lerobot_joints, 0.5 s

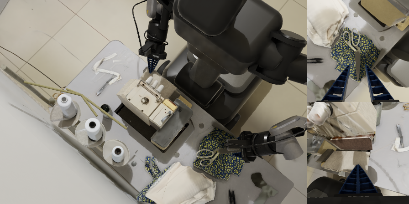R joints 52 -48 24 -133 18 12 -39, 152 -181 76, 66 35 -67, 21 -94 -28, 0. L joints 40 75 9 -131 -105 -44 -59, 206 325 115, 29 -31 -90, -73 -68 0, 39. Camera 533 153 1410, -20 -17 -97, -64 77 0
{"right_j1.pos": 51.5, "right_j2.pos": -47.5, "right_j3.pos": 23.7, "right_j4.pos": -133.1, "right_j5.pos": 18.0, "right_j6.pos": 11.5, "right_j7.pos": -39.0, "right_grip.pos": 0, "left_j1.pos": 40.0, "left_j2.pos": 75.2, "left_j3.pos": 9.0, "left_j4.pos": -130.7, "left_j5.pos": -104.7, "left_j6.pos": -44.3, "left_j7.pos": -59.2, "left_grip.pos": 39}

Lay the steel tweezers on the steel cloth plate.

{"right_j1.pos": 60.6, "right_j2.pos": -57.1, "right_j3.pos": 10.1, "right_j4.pos": -135.9, "right_j5.pos": 12.7, "right_j6.pos": 3.9, "right_j7.pos": -33.3, "right_grip.pos": 21, "left_j1.pos": 40.0, "left_j2.pos": 75.2, "left_j3.pos": 9.0, "left_j4.pos": -130.7, "left_j5.pos": -104.7, "left_j6.pos": -44.3, "left_j7.pos": -59.2, "left_grip.pos": 40}
